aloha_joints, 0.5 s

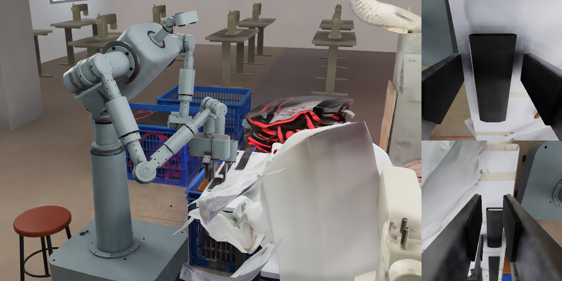R joints -15 79 50 -111 39 118 141, 344 -123 100, -2 14 -99, -100 -8 1, 21. L joints -137 -108 147 -102 5 111 -151, 325 17 18, 1 -14 -99, 100 7 -1, 58. Camera 902 -1682 850, -32 88 -34, 94 34 0
[-2.398, -1.891, 2.569, -1.774, 0.084, 1.933, -2.631, 0.66, -0.259, 1.372, 0.864, -1.939, 0.680, 2.051, 2.467, 0.24]

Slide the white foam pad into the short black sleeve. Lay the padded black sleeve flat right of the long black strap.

[-2.405, -1.902, 2.572, -1.800, 0.085, 1.973, -2.633, 0.65, -0.259, 1.372, 0.864, -1.939, 0.680, 2.051, 2.467, 0.23]
